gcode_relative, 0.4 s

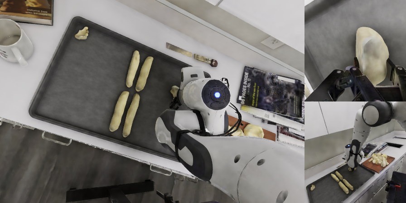R 613 -156 29, 22 -22 -95, -69 65 -31, 45. Camera 449 200 724, 19 -32 -93, -7 -95 32

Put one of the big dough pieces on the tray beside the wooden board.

G91 G1 X-0.5 Y0.4 Z0.0 A-0.2 B0.1 C0.0 S59.0
